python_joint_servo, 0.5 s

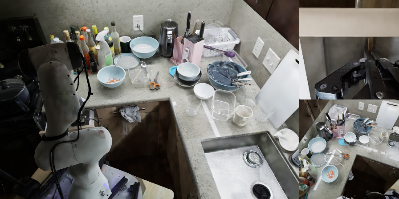R joints 40 38 1 -137 -12 175 24, 328 315 -112, -2 -1 -100, -50 87 0, 5. Camera -285 -382 1015, 64 24 -73, 35 -94 0
arm.servo_j([0.701, 0.664, 0.019, -2.395, -0.215, 3.058, 0.423])
arm.gripper.move(0.005)

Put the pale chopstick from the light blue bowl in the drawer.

arm.servo_j([0.699, 0.655, 0.020, -2.412, -0.225, 3.071, 0.436])
arm.gripper.move(0.000)
